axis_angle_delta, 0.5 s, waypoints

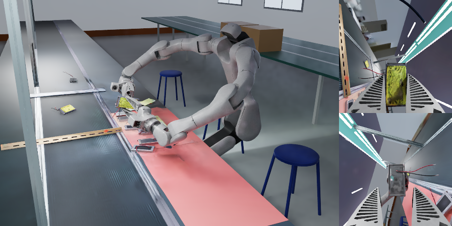R 557 -55 246, 17 99 1, 28 -4 -96, 86. L 595 30 249, 34 -91 23, -29 14 95, 54. Camera 965 1688 815, -32 -88 -34, -94 34 0

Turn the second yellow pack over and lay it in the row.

right position: 0.3 2.4 -0.2; rotation: -0.08 -0.01 1.00 0.6; gripper: 8.7
left position: 0.0 0.0 0.1; rotation: -0.32 -0.44 0.84 0.1; gripper: 4.2
